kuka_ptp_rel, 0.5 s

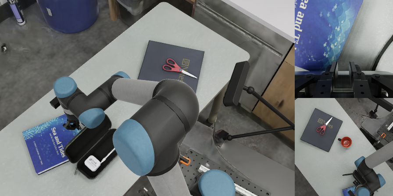R joints -193 -66 109 -133 -90 -5, 576 1 135, 0 0 -100, -15 -99 0, 18. Camera 51 342 1304, 26 -43 -86, -85 -52 0

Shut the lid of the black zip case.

PTP_REL {A1 -0.28, A2 -2.80, A3 4.88, A4 -2.09, A5 0.00, A6 -0.28}
